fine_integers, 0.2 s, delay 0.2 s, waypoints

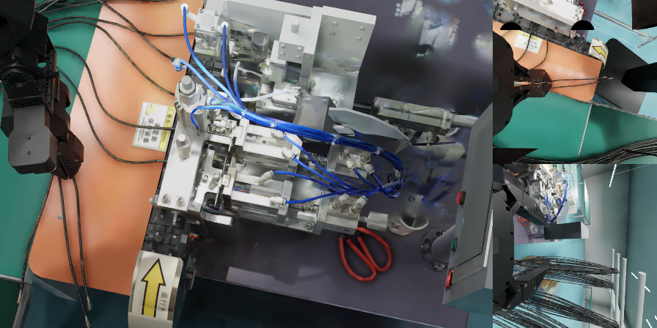R 271 -235 224, 96 13 -25, 13 -99 0, 108. L 329 409 20, -17 -18 -97, -53 85 -6, 3. Camera 164 41 1114, 25 13 -96, 46 -89 0
27087,-23511,22368,-24164,-1655,-18727,10780,32913,40916,1967,7987,-28067,1791,298

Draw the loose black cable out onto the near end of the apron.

27087,-23511,22368,-24164,-1655,-18727,10780,33004,40738,1967,8002,-28061,1772,754
